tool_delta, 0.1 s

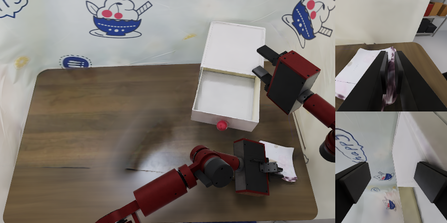R 242 561 413, -50 18 84, 9 98 -16, 66. L 306 761 144, 87 48 -7, -8 -1 -100, 9. Camera 831, -3 91 42, 100 3 0

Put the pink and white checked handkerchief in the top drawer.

R499502500499500500501 L532514469497500502491
